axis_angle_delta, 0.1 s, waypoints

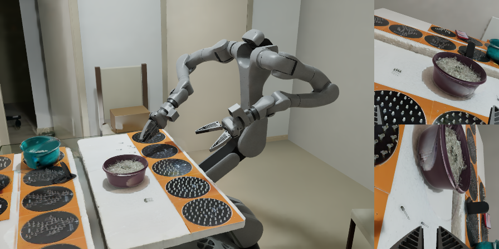R 567 -22 132, 74 48 -48, 50 9 86, 15. L 364 264 204, 93 0 -37, 12 -95 29, 119. Camera 977 1675 840, -33 -88 -34, -94 35 0

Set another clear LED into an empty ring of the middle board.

right position: 1.3 -6.0 -2.2; rotation: 0.69 0.24 -0.68 39.5; gripper: 1.6
